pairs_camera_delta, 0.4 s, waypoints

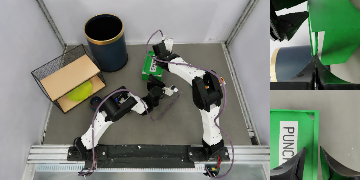R 169 -173 1079, 18 -35 92, 98 18 -12, 30. L 100 -84 1050, 21 -80 56, 2 58 82, 0. Camera 965, -3 -48 -87

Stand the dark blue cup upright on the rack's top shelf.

R: position x=-1 y=-9 z=-17 rotation rx=+0.1 ry=+0.2 rz=-0.1 grip=+1 | L: position x=-2 y=+1 z=+2 rotation rx=-0.4 ry=-0.9 rz=-0.2
